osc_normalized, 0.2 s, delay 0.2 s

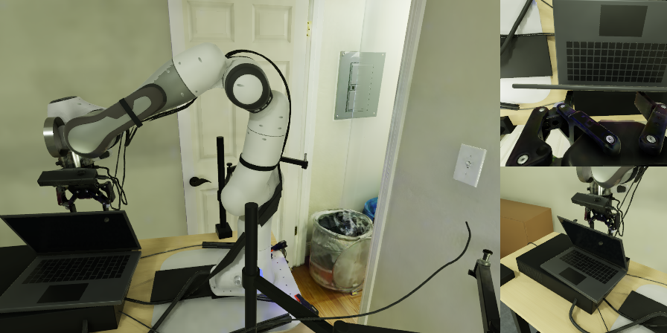R 29 491 196, 3 -1 -100, 7 100 -1, 83. Camera -817 159 643, 92 -16 -35, -17 -98 0

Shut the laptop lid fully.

[-0.115, 0.008, -0.101, 0.002, -0.002, 0.009, -1.00]
